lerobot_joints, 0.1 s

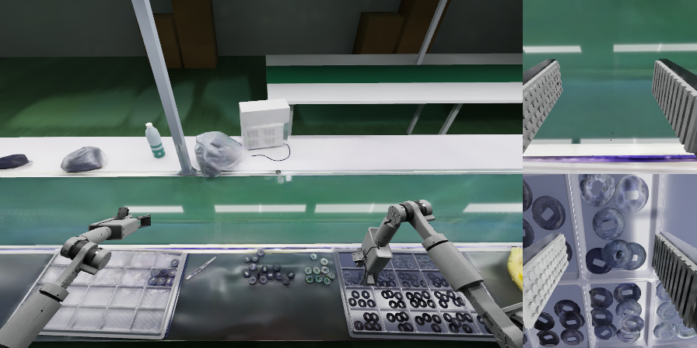R joints -79 89 92 -86 19 93 -73, 455 -332 53, 0 1 -100, 100 -6 0, 55. L joints 75 101 -92 -80 11 42 -23, 613 452 152, 76 2 -65, 1 -100 -1, 59. Torso joints 334. Base. Camera 59 1 875, 74 1 -68, 1 -100 0
{"right_j1.pos": -79.2, "right_j2.pos": 89.2, "right_j3.pos": 92.0, "right_j4.pos": -86.1, "right_j5.pos": 19.3, "right_j6.pos": 92.6, "right_j7.pos": -73.4, "right_grip.pos": 69, "left_j1.pos": 75.3, "left_j2.pos": 100.9, "left_j3.pos": -91.9, "left_j4.pos": -79.8, "left_j5.pos": 10.5, "left_j6.pos": 42.3, "left_j7.pos": -22.5, "left_grip.pos": 73, "t1.pos": 334.0, "forward.pos": 0.0, "left.pos": 0.0, "turn_left.pos": 0.0}

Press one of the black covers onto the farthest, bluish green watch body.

{"right_j1.pos": -79.0, "right_j2.pos": 88.8, "right_j3.pos": 91.4, "right_j4.pos": -85.2, "right_j5.pos": 19.7, "right_j6.pos": 91.7, "right_j7.pos": -75.3, "right_grip.pos": 72, "left_j1.pos": 75.3, "left_j2.pos": 100.9, "left_j3.pos": -91.8, "left_j4.pos": -79.8, "left_j5.pos": 10.6, "left_j6.pos": 42.3, "left_j7.pos": -22.7, "left_grip.pos": 77, "t1.pos": 334.0, "forward.pos": 0.0, "left.pos": 0.0, "turn_left.pos": 0.0}
